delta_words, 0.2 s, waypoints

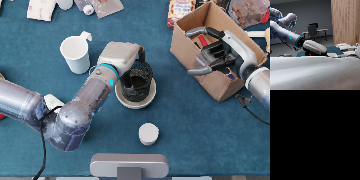R 132 606 373, -100 -3 6, 6 15 99, 96, tips -19 73 135, -29 159 142, -34 76 91, -46 75 79, -60 76 58. L 9 727 375, 49 86 -13, 25 1 97, 86, tips 6 78 132, 17 156 138, 25 79 87, 42 76 78, 55 79 64. Camera 859, 1 91 42, 100 -1 0

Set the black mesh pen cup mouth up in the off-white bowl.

R right 0 open 7t500501500i500499500 L left 1 down 16 close 46t500500500i500499500
